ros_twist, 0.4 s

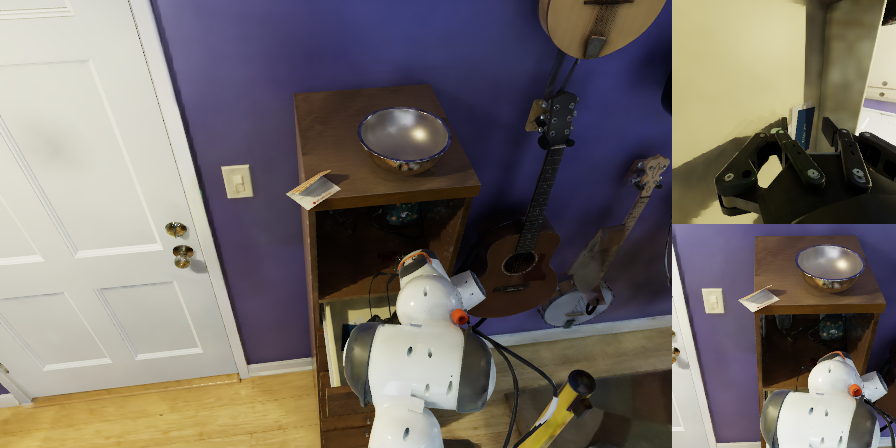R 503 -15 135, 2 72 -69, 0 69 72, 48. Camera -172 119 1278, 70 -5 -71, -7 -100 0

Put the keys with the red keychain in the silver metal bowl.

twist: {linear: {x: -0.007, y: -0.027, z: 0.013}, angular: {x: -0.45, y: -0.06, z: -0.04}}
gripper: {position: 0.048}
